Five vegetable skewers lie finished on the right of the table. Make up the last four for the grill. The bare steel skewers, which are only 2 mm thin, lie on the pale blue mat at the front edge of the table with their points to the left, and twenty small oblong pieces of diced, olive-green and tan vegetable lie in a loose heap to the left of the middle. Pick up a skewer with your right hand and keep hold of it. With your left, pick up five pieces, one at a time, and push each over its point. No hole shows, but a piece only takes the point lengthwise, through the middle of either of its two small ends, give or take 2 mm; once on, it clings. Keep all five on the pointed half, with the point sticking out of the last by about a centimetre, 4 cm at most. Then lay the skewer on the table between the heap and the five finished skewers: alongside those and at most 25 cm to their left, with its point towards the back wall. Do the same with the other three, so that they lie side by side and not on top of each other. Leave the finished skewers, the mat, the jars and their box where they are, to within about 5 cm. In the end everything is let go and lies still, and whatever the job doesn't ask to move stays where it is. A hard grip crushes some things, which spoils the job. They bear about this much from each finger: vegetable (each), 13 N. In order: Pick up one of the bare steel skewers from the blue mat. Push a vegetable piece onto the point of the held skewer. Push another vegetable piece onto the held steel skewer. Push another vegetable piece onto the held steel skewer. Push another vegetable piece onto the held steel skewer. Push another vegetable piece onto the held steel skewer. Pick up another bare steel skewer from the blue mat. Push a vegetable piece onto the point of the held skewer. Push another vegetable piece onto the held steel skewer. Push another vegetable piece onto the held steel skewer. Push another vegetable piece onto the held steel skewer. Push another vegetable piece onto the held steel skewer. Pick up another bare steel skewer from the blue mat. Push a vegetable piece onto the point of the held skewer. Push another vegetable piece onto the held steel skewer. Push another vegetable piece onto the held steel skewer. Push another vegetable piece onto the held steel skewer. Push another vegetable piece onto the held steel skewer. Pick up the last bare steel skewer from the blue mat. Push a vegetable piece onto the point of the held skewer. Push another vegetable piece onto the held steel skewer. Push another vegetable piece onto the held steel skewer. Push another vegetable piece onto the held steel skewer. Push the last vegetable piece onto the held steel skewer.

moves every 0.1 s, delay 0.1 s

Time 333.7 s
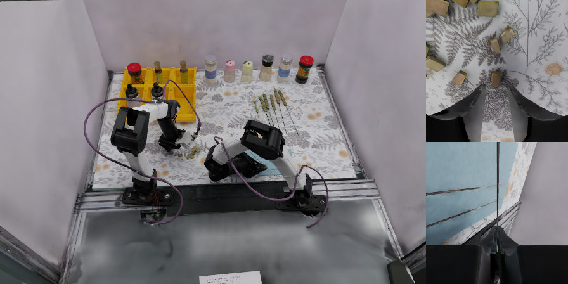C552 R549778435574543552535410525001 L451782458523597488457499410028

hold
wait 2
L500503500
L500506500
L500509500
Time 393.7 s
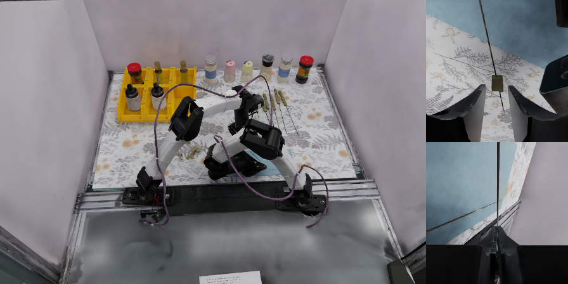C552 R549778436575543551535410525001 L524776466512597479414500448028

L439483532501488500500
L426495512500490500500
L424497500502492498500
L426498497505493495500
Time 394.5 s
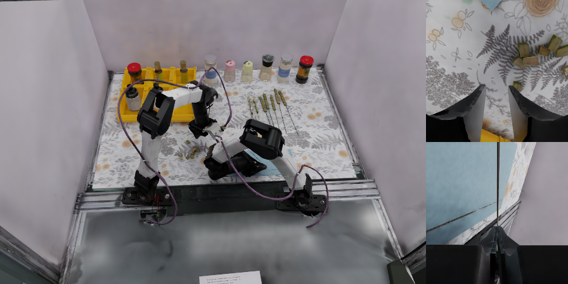C552 R549778436575543551535410525001 L482777471514596477432493427028

L472516503506500496500
L489511506506502496500
L495506505505503497500
L497500505505502497500
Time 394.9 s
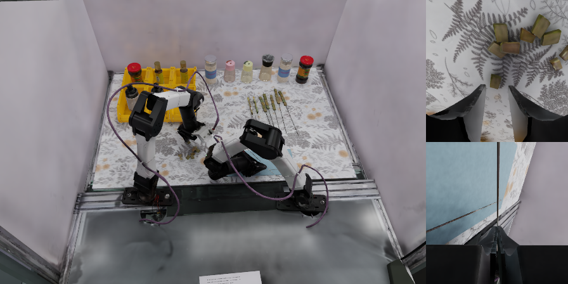C552 R549778436575543551535410525001 L470782470517596480435495424028

L497498504504502498500
L496498502503502498500
L495498501503502498500
L496498501502501498500
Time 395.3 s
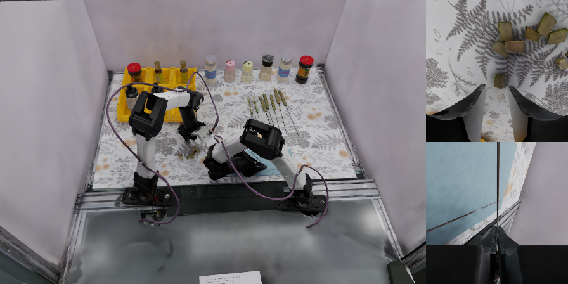C552 R549778436575543551535410525001 L470783471518597481434497425028

L498498501
hold
hold
hold
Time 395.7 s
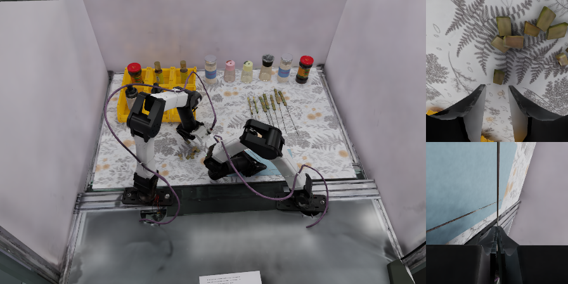C552 R549778436575543551535410525001 L469782471519597483433500425028

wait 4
L500503500
L500506501501500500500
L501509502
L501510503
L502509504
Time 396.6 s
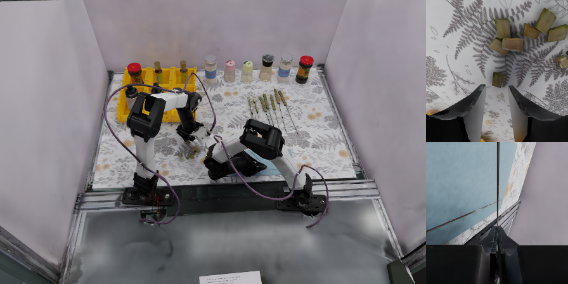C552 R549778436575543551535410525001 L469783471520597483433500425028

L501511503
L500512501
L499512498
L498512497498500502500
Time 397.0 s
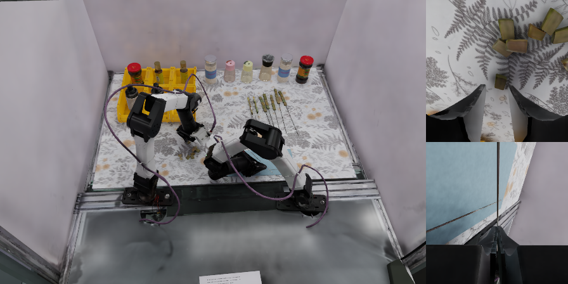C552 R549778436575543551535410525001 L470784471520597485433502425028

L498510496497500502500
L498508498498500502500
L499507499
L499507499
L499507499
L499507499
L499506499
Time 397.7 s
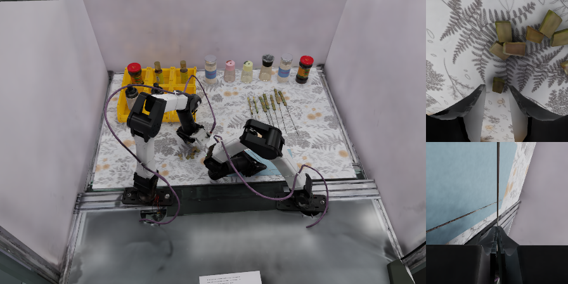C552 R549778436575543551535410525001 L469786471520597484433502425028

L499504499
hold
hold
hold
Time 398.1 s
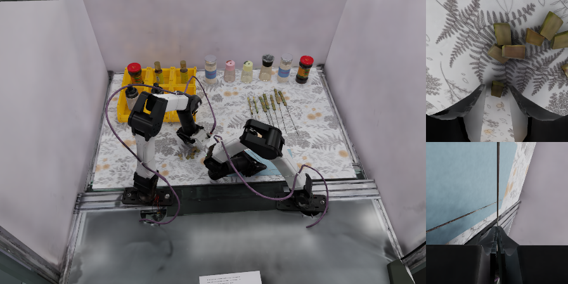C552 R549778436575543551535410525001 L469787471519597483433500425028

L499500500500500501495
L499500500500500501495
L499500500500500501494
L500500500500500501494
L500500500500500500495
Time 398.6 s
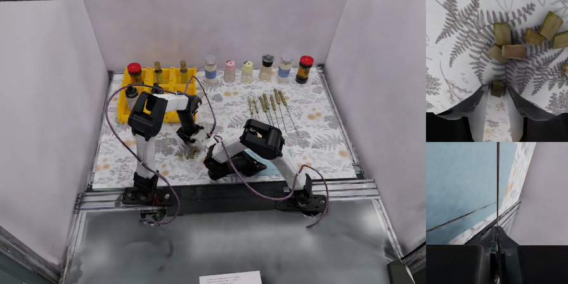C552 R549778436575543551535410525001 L469787471519597483433500425022

L500500500500500500494
L500500500500500500494
L500500500500500500494
hold
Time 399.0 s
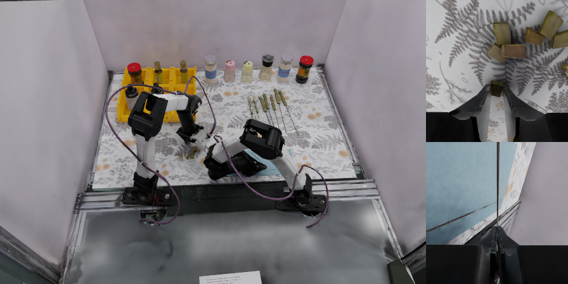C552 R549778436575543551535410525001 L469787471519597483433500425014

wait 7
L503486500
L506473501
L528470508500501500500
L551469516500502499500
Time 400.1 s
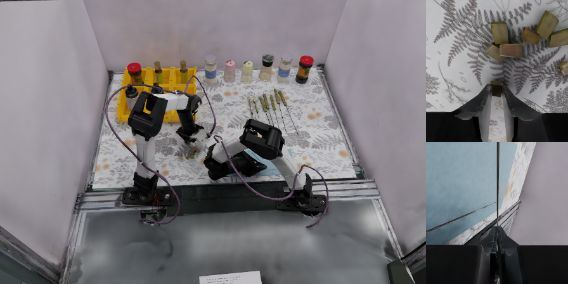C552 R549778436575543551535410525001 L469787470518597482433499425013

L569477519500503499500
L572487516
L568490513496500501500
L567487514497499500500
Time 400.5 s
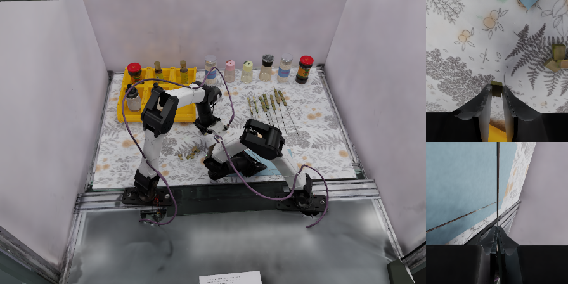C552 R549778436575543551535410525001 L490780478518597483429501430013

L557486508497499499500
L546488500497500500500
L529490489496501500500
L521490484496502500500
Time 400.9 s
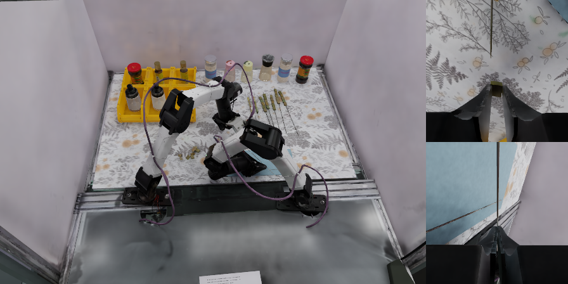C552 R549778436575543551535410525001 L509779483518597483427501432013

L512492485497501500500
L508491491
L506492496
L505493499
